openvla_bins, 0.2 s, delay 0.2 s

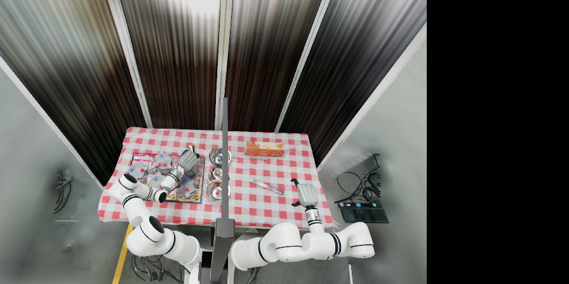R 393 250 1263, -54 12 83, -1 -99 14, 104, tips -30 69 136, -37 159 137, -35 88 77, -47 85 61, -66 89 51. L -141 106 1419, -11 18 98, 75 -63 20, 103, tips 9 70 137, 21 161 140, 29 86 94, 42 85 73, 60 88 60. Camera 1352, 2 -56 -83

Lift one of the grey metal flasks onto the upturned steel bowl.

128 128 128 128 128 128 255 128 128 128 128 128 128 128 128 128 128 128 128 128 128 128 127 127 128 128 128 127 255 128 128 128 128 128 128 128 128 128 128 128 128 128 128 128
